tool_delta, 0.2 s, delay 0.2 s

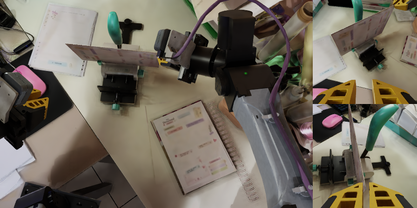R 15 561 251, -78 49 38, 28 -27 92, 3. L -223 504 131, 53 58 62, 76 -1 -65, 14. Camera 758, 0 97 23, 100 0 0

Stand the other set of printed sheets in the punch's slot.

R499500501500500500497 L500500500500500500499
